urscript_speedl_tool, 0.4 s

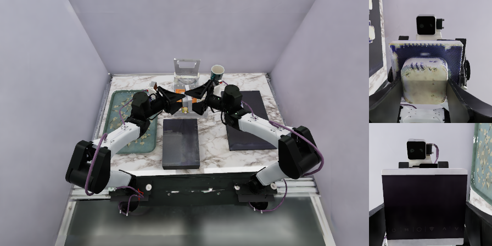R 22 576 450, -87 7 49, 8 100 0, 88. L -12 578 448, 80 3 60, 1 -100 4, 53. Camera 851, 0 87 49, 100 0 0

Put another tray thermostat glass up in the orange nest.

speedl(in_tool([0.002, 0.025, -0.001, 0.01, -0.01, 0.00]), a=5) # right
rq_move(0) # right
speedl(in_tool([-0.003, 0.000, 0.000, 0.00, 0.00, 0.00]), a=5) # left
rq_move(163) # left
